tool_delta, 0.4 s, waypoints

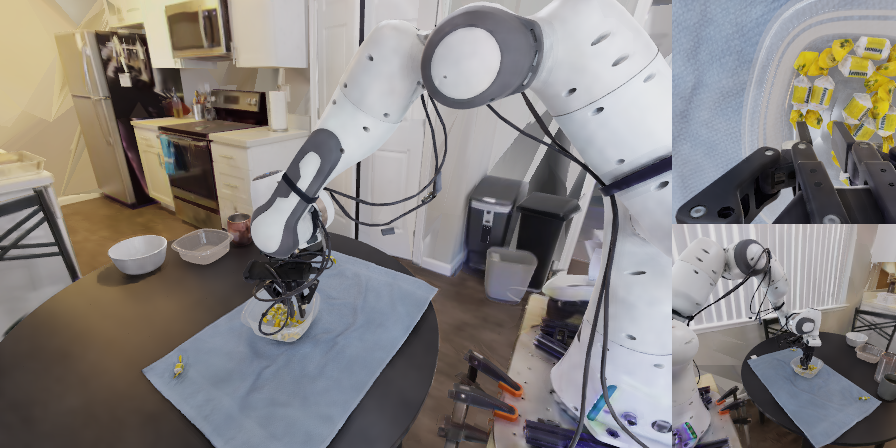R -94 529 674, 14 99 -3, -97 14 19, 22. Camera 568, 0 40 92, 100 0 0

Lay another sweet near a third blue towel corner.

R501502522501500500501
